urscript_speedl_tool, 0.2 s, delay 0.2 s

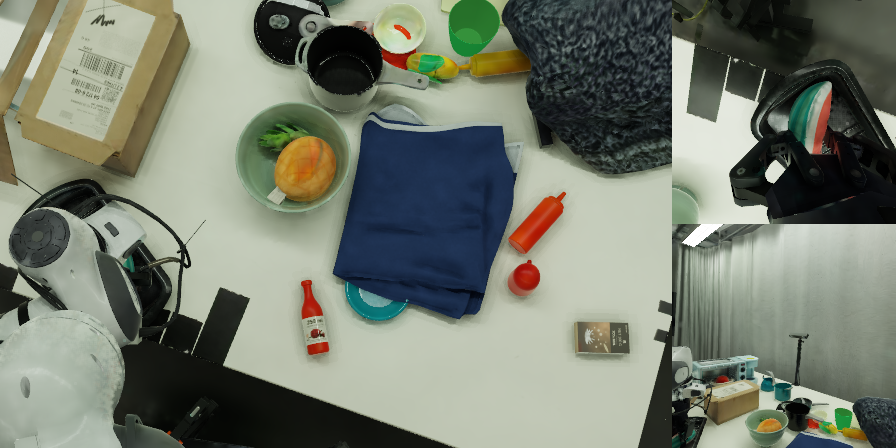R -322 1292 192, 1 100 -1, -100 1 0, 43. Camera 1322, 0 98 22, 100 0 0

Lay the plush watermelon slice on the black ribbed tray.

speedl(in_tool([-0.001, 0.002, 0.002, 0.00, 0.00, 0.00]), a=5)
rq_move(244)
